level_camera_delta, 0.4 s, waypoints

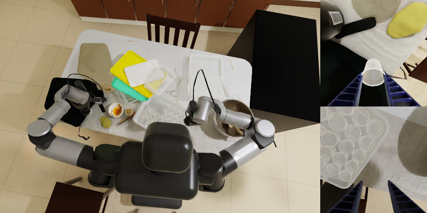R 213 1047 205, 0 100 0, 99 0 10, 48. L -471 1103 314, -9 100 -2, 28 0 -96, 40. Camera 1201, 1 95 30, 100 -1 0

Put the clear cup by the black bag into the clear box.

R500500500500499500501 L549463500499511500497
